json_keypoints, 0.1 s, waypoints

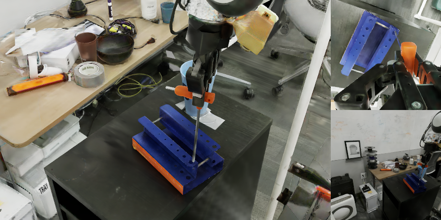R 399 47 245, -2 11 -99, -26 96 11, 19. Camera 87 566 735, 46 -60 -65, -80 -60 0
{"arm": {"points": [400.6, 33.6, 363.9, 403.8, 28.7, 242.5, 393.7, 65.8, 246.9]}}

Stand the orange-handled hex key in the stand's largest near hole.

{"arm": {"points": [400.9, 35.8, 363.1, 403.9, 38.1, 242.8, 399.0, 57.8, 244.7]}}
